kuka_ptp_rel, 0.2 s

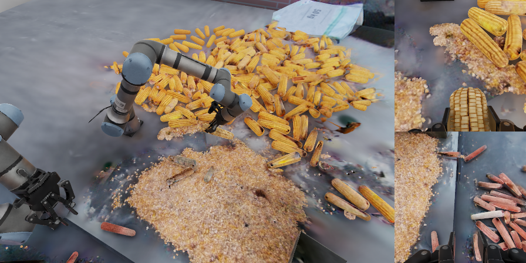R joints -72 -53 -112 -78 80 16, 369 -374 424, 48 -2 -88, -3 -100 1, 33. L joints -71 -118 -84 -101 101 -164, 505 392 123, -57 1 -82, 1 100 0, 50. Camera 833 -496 1114, -28 62 -73, 91 41 0

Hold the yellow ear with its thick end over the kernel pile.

L: PTP_REL {A1 -1.74, A2 -1.76, A3 2.22, A4 0.97, A5 -4.17, A6 -7.43}
L: GRIP(9.4)
